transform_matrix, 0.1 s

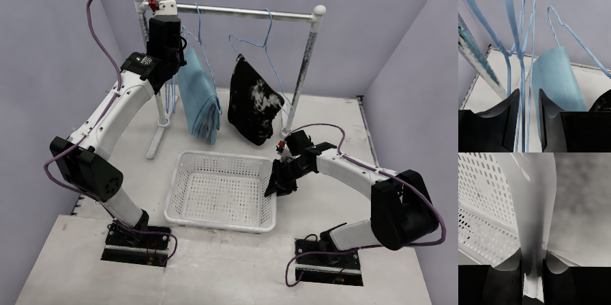R 167 -112 78, -1 51 -86, 0 -86 -51, 16. L 452 231 392, 93 23 -27, 24 -97 -2, 23. Camera -191 10 846, 55 3 -83, 9 -100 2
right matrix: 1.000 -0.004 -0.013 0.167 0.003 -0.859 0.511 -0.112 -0.014 -0.511 -0.859 0.078; gripper: 0.016
left matrix: 0.268 0.238 0.933 0.452 0.050 -0.971 0.233 0.231 0.962 -0.016 -0.272 0.392; gripper: 0.023

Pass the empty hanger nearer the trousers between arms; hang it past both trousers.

right matrix: 1.000 -0.004 -0.013 0.167 0.003 -0.859 0.512 -0.112 -0.014 -0.512 -0.859 0.079; gripper: 0.000
left matrix: 0.278 0.236 0.931 0.452 0.048 -0.972 0.232 0.230 0.959 -0.020 -0.281 0.390; gripper: 0.019
